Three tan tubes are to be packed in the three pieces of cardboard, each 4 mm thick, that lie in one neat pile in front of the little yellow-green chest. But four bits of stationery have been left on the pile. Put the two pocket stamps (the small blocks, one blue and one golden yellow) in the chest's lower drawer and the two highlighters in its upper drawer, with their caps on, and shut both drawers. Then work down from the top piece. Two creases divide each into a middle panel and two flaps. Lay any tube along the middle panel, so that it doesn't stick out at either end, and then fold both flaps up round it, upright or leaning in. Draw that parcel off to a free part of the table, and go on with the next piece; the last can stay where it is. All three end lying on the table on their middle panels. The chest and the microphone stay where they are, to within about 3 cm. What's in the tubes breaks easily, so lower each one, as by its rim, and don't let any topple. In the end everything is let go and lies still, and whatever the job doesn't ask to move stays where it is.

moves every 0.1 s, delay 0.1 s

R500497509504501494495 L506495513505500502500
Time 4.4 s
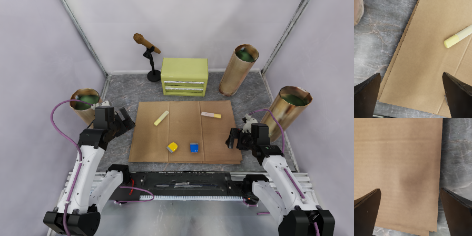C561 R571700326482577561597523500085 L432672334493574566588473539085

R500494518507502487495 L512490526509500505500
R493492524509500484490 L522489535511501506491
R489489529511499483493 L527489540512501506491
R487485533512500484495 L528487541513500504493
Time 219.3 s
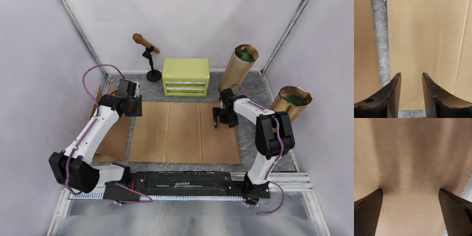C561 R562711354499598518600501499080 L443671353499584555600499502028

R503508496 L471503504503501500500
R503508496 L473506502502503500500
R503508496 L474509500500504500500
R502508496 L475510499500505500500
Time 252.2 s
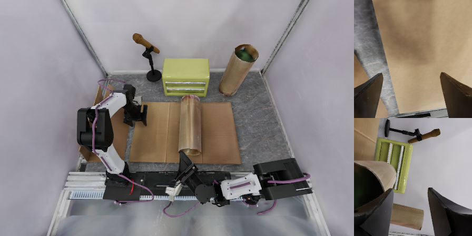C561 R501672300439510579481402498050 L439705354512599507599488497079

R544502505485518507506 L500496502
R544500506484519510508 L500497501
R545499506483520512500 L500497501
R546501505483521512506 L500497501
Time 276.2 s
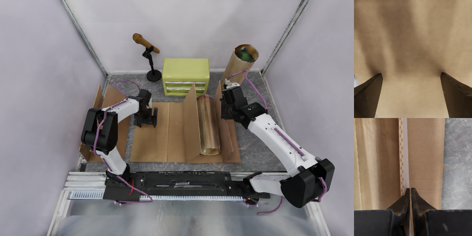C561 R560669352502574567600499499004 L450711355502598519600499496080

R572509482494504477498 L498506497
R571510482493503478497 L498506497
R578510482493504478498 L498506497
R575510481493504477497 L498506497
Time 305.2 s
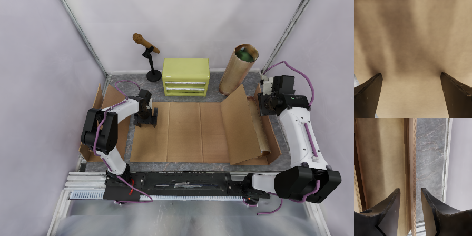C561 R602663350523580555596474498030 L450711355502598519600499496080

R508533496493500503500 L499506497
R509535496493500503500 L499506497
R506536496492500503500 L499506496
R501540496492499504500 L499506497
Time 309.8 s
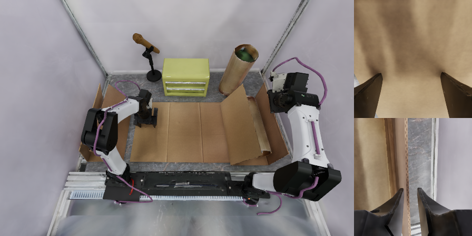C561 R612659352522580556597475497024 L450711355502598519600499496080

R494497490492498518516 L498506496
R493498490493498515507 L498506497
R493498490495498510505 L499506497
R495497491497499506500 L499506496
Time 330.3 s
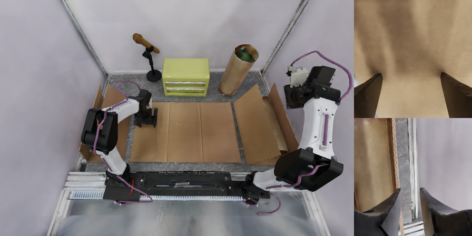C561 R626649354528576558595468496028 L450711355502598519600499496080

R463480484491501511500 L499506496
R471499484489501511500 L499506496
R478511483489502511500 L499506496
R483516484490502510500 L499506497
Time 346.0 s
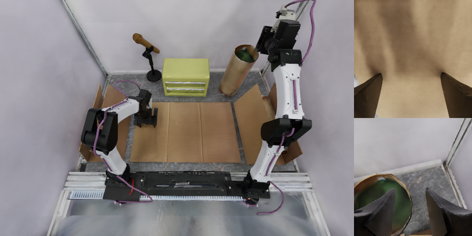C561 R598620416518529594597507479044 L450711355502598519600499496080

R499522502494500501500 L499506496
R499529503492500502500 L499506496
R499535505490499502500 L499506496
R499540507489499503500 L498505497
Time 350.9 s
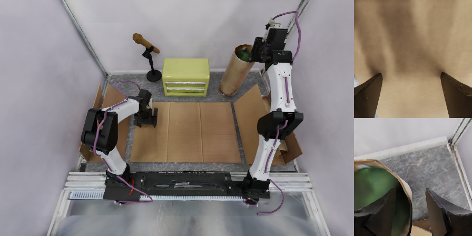C561 R598639419517547587597506478044 L450711355502598519600499496080

R500451490514500497500 L499506496
R501443488516501496500 L499506496
R501433488519501496500 L499506496
R502430488520502496500 L498506496
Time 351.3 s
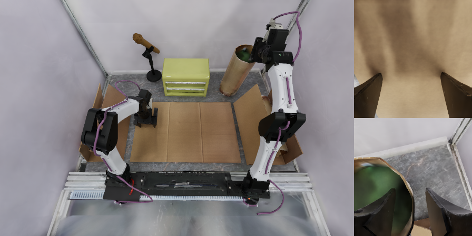C561 R598637418516544588597507479044 L450711355502598519600499496080

R502432489519501496500 L499506496
R502445491516501496500 L498506496
R502457493513501496500 L499506496
R502463494511501497500 L499506496
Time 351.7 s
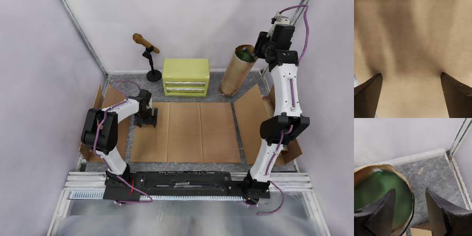C561 R598628417517537591597508479044 L450711355502598519600499496080

R502465493510501497500 L499506496
R502464493510501497500 L499506496
R502464493510501497500 L498506496
R502466493510501497500 L499506496
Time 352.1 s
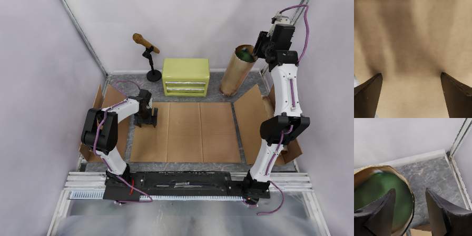C561 R598627417517535592598508479044 L450711355502598519600499496080

R502472495508501497500 L499506496
R502484498505501498500 L499506496
R502498502 L498506496
R502508503 L498506496
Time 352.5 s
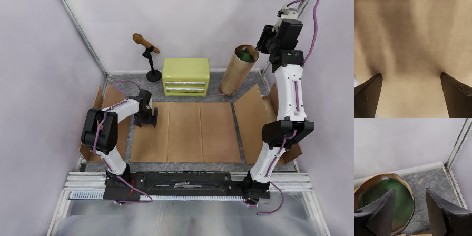C561 R598617415517526595598508480044 L450711355502598519600499496080

R502510503497501500500 L499506496
R501511503497501500500 L499506496
R501510503 L499506496
R501510503 L498506496
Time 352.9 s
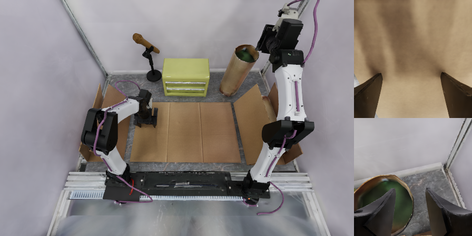C561 R598617415518526595598507479044 L450711355502598519600499496080

R500510503 L499506496
R500509502 L499506496
R499505501 L499506496
L498506496
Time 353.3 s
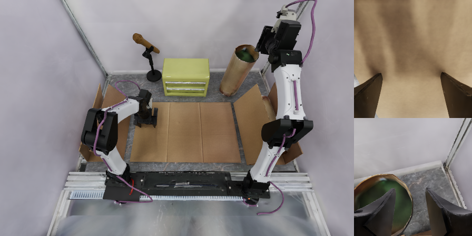C561 R598620416518528594598507479044 L450711355502598519600499496080

R499499499 L498506496
R499498499 L499506496
R499497500 L499506496
R499497500 L499506496
R499497500 L499505496
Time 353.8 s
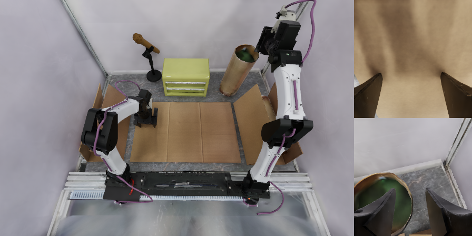C561 R598620415518529594597507479044 L450711355502598519600499496080

R499497500 L499506496
R499498500 L499506496
L498506496
R499498500 L498506496
R499503500499503501500 L498506496
R499508500497506502500 L499506496
R500517501494511504500 L499506496
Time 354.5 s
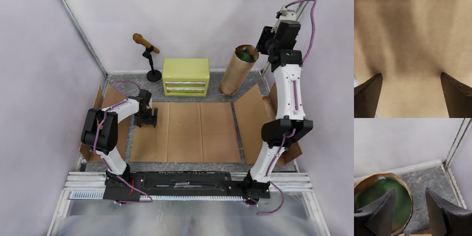C561 R598619415520529594597507478044 L450711355502598519600499496080

R501526501491515505500 L499506496
R503533501490515506500 L499506496
R505536500489514506500 L499506496
R507535499490511506500 L498506496
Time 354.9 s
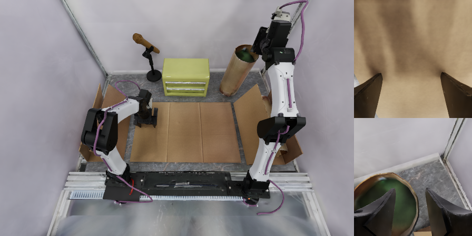C561 R597626417528536589594508467044 L450711355502598519600499496080

R507528500492508505500 L498506496
R505521498494506504500 L498505496
R504516499495504503500 L499506496
R504513499496503503500 L499506496
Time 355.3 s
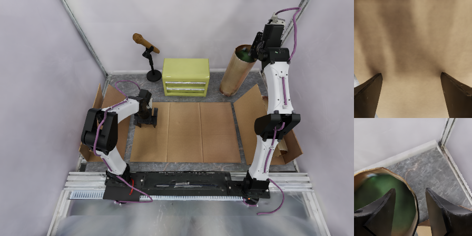C561 R598633418532543585592508461044 L450711355502598519600499496080

R503513501497502503500 L499506496
R503515501496502503500 L499505496
R503513500497502502500 L499506496
R503513501497502502500 L499506496
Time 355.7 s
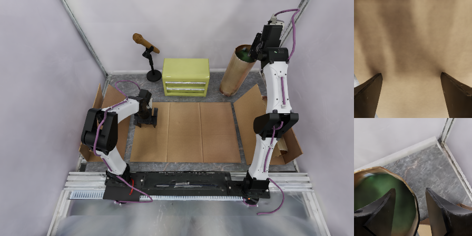C561 R598635418532545584592508461044 L450711355502598519600499496080

R503514500496502503500 L498506496
R503514500496502503500 L498506496
R503513500497502502460 L498506496
R503511498497501502460 L499506496
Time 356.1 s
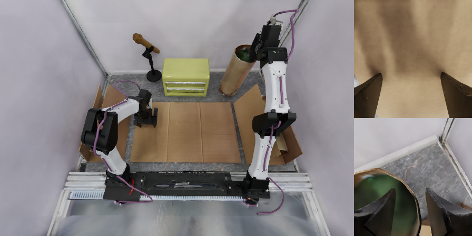C561 R598637419532546583591508460031 L450711355502598519600499496080

R503508498498501502470 L499506496
R502505498499501502488 L499506496
R502505498499501502488 L499506496
R502505498499501502489 L499506496
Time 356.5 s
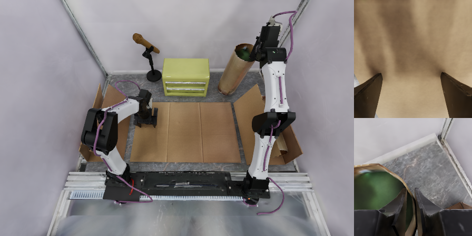C561 R598637419533546582591508460012 L450711355502598519600499496080

R502505498 L499506496
R500505498 L498506496
R499505499 L498506496
R499505499 L499506496
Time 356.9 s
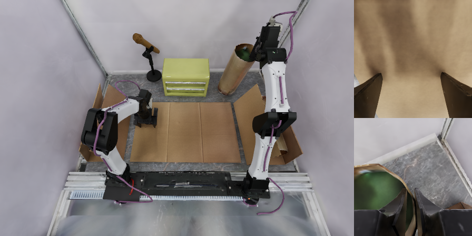C561 R598637419533546583591508460012 L450711355502598519600499496080

R499505499 L499506496
R499505499 L499506496
R499505499 L498506496
R500505499 L499506496
R500504499 L499506496
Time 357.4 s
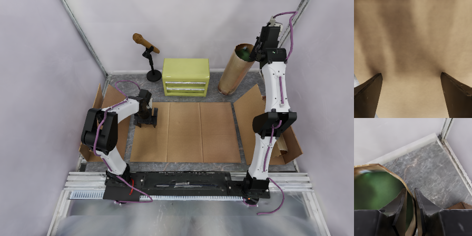C561 R598637419533546582591509459012 L450711355502598519600499496080

R500505499 L499506496
R500504499 L498506496
R500504499 L498506496
R500504499 L499505496
R499500496 L499506496
R498495493499499500490 L499506496
R497486489501499500490 L498506496
R495477484502499500490 L499506496
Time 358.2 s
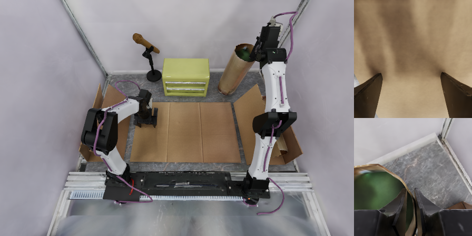C561 R598638419533546582590509458012 L450711355502598519600499496080

R492467479504499499490 L499506496
R490457476506499498490 L499506496
R488445473509499497490 L498506496
R486434473513499497490 L498506496
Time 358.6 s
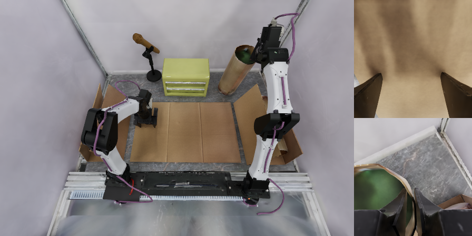C561 R598638413532551580590509457011 L450711355502598519600499496080

R480424472517495495490 L499506496
R484425479519495495490 L499506496
R490426488521496495491 L499506496
R495428499523498495491 L498506496
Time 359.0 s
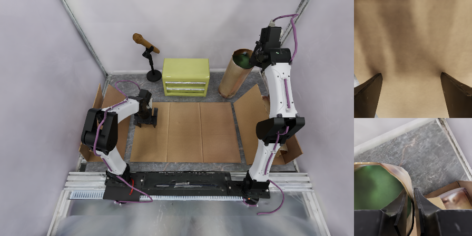C561 R593635405530555578591507460010 L450711355502598519600499496080

R491424496525495494491 L499506496
R491427498524495494491 L499506496
R492424498525495494491 L499506496
R494419503527496495491 L498506496
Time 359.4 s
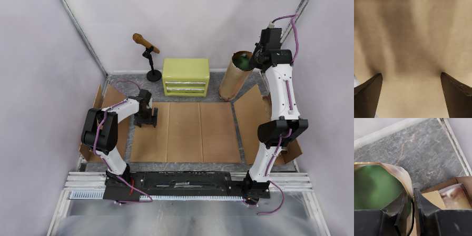C561 R592636402528556578592505462010 L450711355502598519600499496080

R496422506527497496491 L498506496
R496426507526498496491 L499506496
R487422497527491494491 L499506496
R488424497527491494491 L499505496
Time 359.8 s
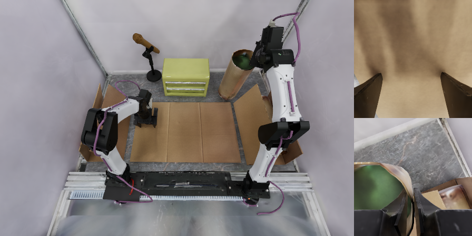C561 R591632402527553580593505465010 L450711355502598519600499496080

R481425489527485493491 L498506496
R477433486525482491491 L499506496
R472445485523478489491 L499505496
R477456493519482491491 L499506496
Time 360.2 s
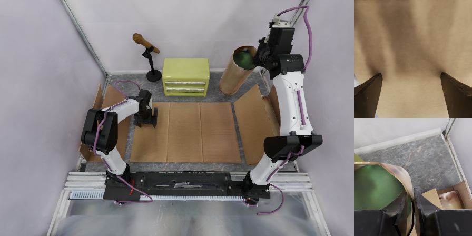C561 R586621392518543588598502479010 L450711355502598519600499496080

R476456492519482490491 L498506496
R476456492519482489491 L498506496
R479460493518485490491 L499506496
R480459490518485490491 L499506496
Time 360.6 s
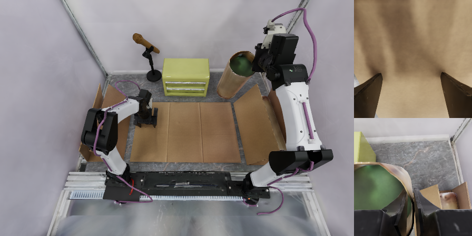C561 R580620384506541591600495496010 L450711355502598519600499496080

R482457493519487492491 L499506496
R484461494518488492491 L498506496
R485463497517489493491 L499506496
R487464502516491494491 L499506496
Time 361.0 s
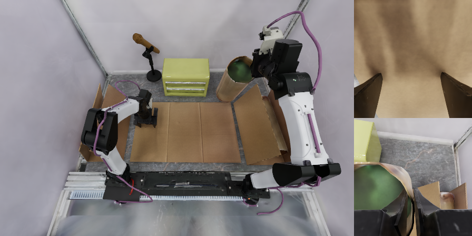C561 R575617378497538592599489507010 L450711355502598519600499496080

R489465505516492495491 L499506496
R491466506516493496491 L498506496
R491468505515494496491 L498506496
R491467505515494496491 L499506496
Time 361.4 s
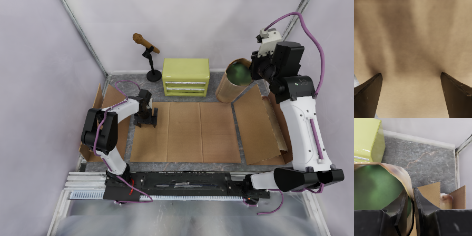C561 R573616375493538592598485513010 L450711355502598519600499496080

R491466505516494496491 L499506496
R492468505515495497491 L499506496
R494470507514496498491 L499506496
R495469510515497499491 L499506496
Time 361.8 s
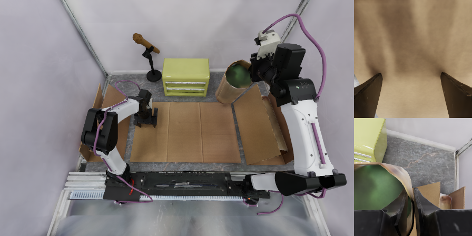C561 R572615373491536593597483517010 L450711355502598519600499496080

R496470512514498499491 L499506496
R496470512514498499491 L498506496
R496469513514498499491 L498506496
R497469513514498499491 L498506496
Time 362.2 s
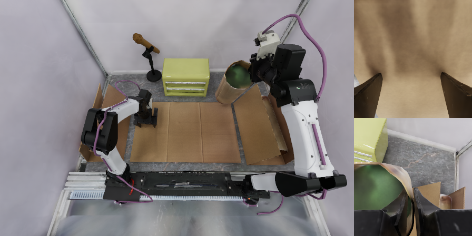C561 R571615373490537592597482518010 L450711355502598519600499496080

R497469513514499500491 L499506496
R498470512514499500491 L499506496
R498473511512500501491 L499505496
R499477509511500501491 L499506496
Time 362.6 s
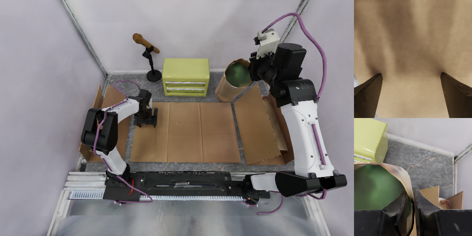C561 R571612374489532594596480518010 L450711355502598519600499496080

R499481507508500501491 L499506496
R500486505506500501491 L498506496
R500491503504500500491 L498506496
R500495501 L499506496
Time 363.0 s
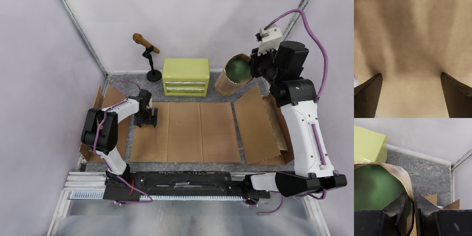C561 R571608376489526596597480517010 L450711355502598519600499496080

R500497500 L499506496
L499506496
L498506496
L499506496
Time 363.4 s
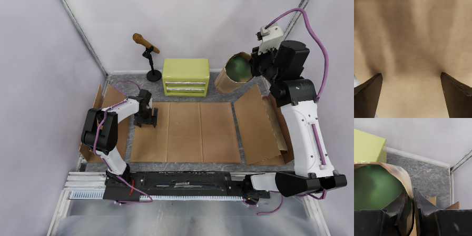C561 R570607376488524596596480517009 L450711355502598519600499496080

L499506496
L499505496
L498506496
R501502499 L498506496
R501502490 L499506496
R501502480498501500492 L499506496
R495501467499499498492 L499506496
R489503456500497495492 L499506496
R488509461499497495492 L499506496
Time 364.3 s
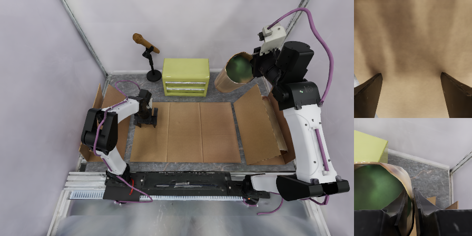C561 R568603369486520597596478519009 L450711355502598519600499496080

R483519467498495490492 L499506496
R479528477497493485492 L498506496
R484533488496495486492 L498506496
R480531489497493484492 L499506496
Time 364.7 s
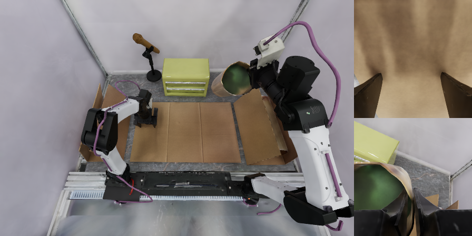C561 R559604358476519595591469529009 L450711355502598519600499496080

R479526488501492482492 L499506496
R484520490502494485492 L499506496
R479518488503492484492 L498506496
R478516489505492483492 L498506496
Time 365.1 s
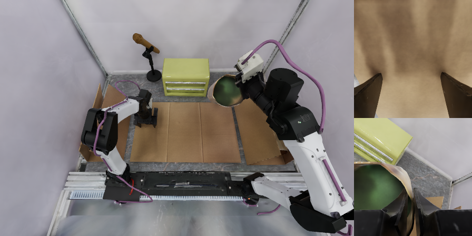C561 R551608352468521592582458538009 L450711355502598519600499496080

R484516494504495485492 L499506496
R478520493504492484492 L499506496
R477521494505492483492 L499506496
R483519497505495485492 L499506496
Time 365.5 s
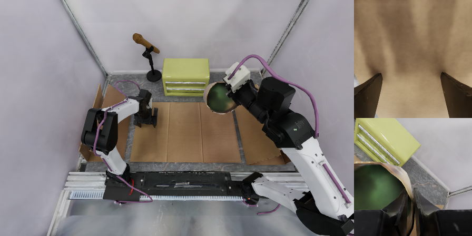C561 R542610348459521589571446545009 L450711355502598519600499496080

R477520495506492484492 L499506496
R475519495507491483492 L499506496
R469521493509489479492 L498506496
R463522491509487478492 L498505496
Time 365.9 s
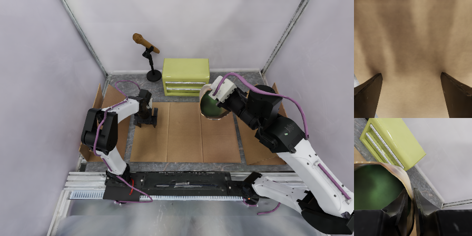C561 R532614343449521584557435551009 L450711355502598519600499496080

R464523493510487477492 L498506496
R465525496510487476492 L499506496
R464529498510487475492 L499506496
R462532499510487474492 L499506496
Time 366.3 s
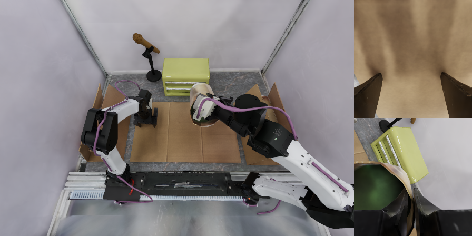C561 R519616337438522575536423552009 L450711355502598519600499496080

R460531498511487475492 L499506496
R462528499511487476492 L499506496
R473524502510491481492 L499506496
R480525503508493483492 L498506496
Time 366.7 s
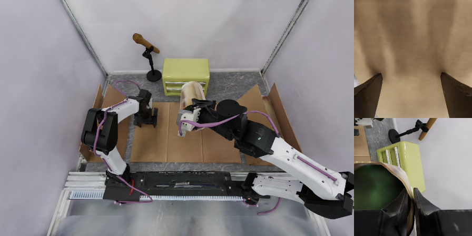C561 R506621334431527567514414549009 L450711355502598519600499496080

R485525504508495486492 L498506496
R485528502507495486492 L498506496
R485531503505495487492 L499506496
R490529504504497488492 L499506496
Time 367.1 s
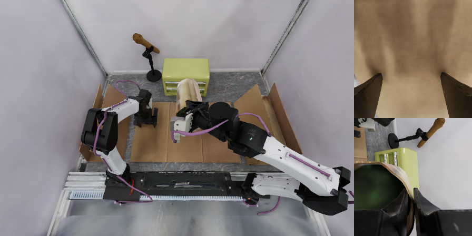C561 R502623333428528564506411545009 L450711355502598519600499496080

R495528505503498489492 L499505496
R498527505502499491492 L499506496
R499528505501500491492 L499506496
R500530505501500491492 L499506496
